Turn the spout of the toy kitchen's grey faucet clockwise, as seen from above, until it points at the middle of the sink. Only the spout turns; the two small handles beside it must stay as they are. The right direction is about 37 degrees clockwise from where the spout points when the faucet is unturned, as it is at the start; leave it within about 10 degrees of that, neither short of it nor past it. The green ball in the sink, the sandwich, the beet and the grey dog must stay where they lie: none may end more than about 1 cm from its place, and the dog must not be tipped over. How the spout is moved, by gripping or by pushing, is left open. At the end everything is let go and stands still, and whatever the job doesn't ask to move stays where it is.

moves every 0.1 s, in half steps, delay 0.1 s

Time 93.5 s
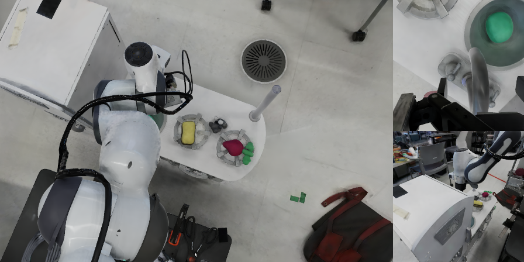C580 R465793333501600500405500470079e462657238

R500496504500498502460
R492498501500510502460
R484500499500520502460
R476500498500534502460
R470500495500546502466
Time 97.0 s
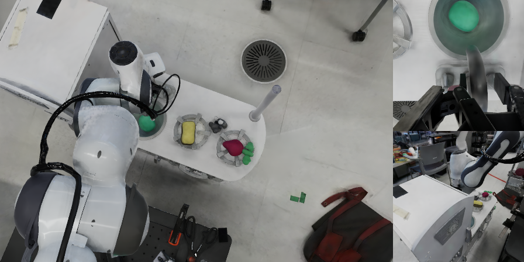C580 R456793334500600500406500534039e453655240

R500496498
R500498498
R500468498498500500540
R500438498498500500540
R499394492498500500540
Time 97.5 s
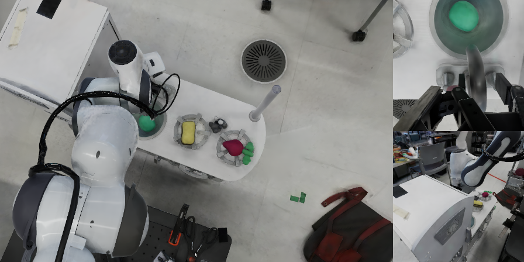C580 R456791334500600501406500533046e453653240

R496364480498500502535
R489356467496500502526
R486362455496500502516
R486406457496500504507
R489450465496500504500
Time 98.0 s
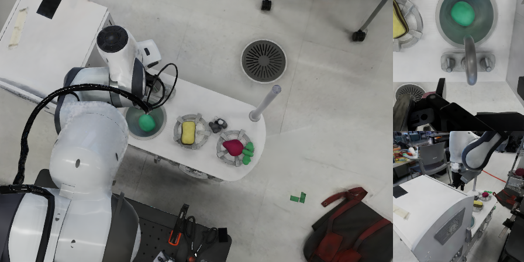C580 R456768333502600502406501534087e452637235

R492484475496498504500
R493502485496498504500
R493504493
R494502499
R496500502
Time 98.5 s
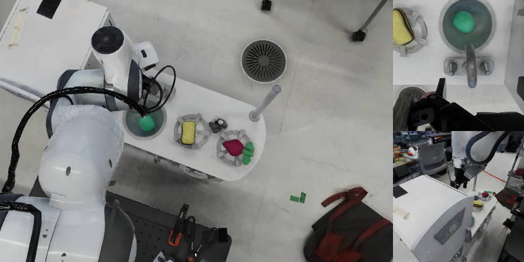C580 R455764329501600500406501534086e452630232

R500500504
R502500504
R501502506
R503502506
R503502506
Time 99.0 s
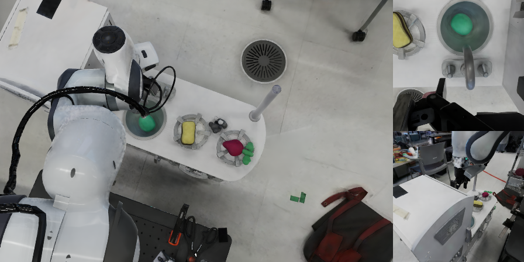C580 R454764329500600500406500535086e453630232

R503502506
R503502506
R503504506
R502504504
R500506502
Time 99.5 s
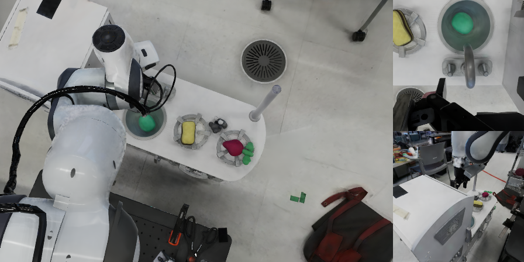C580 R454764329500600500406500533086e453631232

R500504502
hold
hold
hold
hold
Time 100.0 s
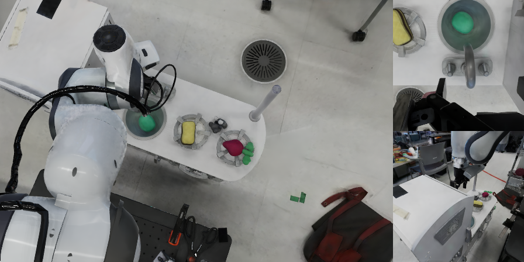C580 R454764330500600500406500533086e453631232

hold
hold
hold
hold
hold
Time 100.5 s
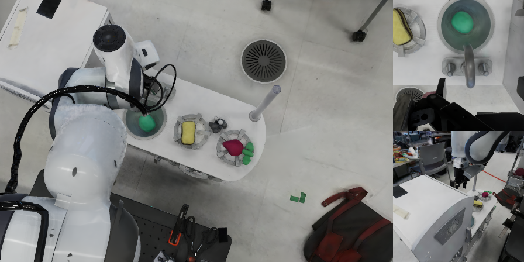C580 R454764330500600500406500533086e453631232

hold
hold
hold
hold
hold
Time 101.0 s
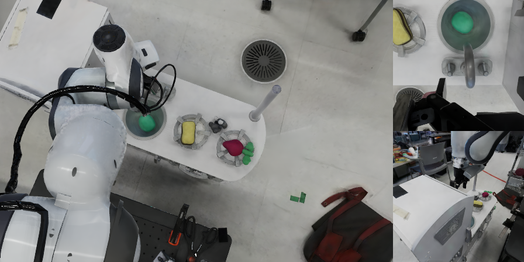C580 R454764330500600500406500533086e453631232

done
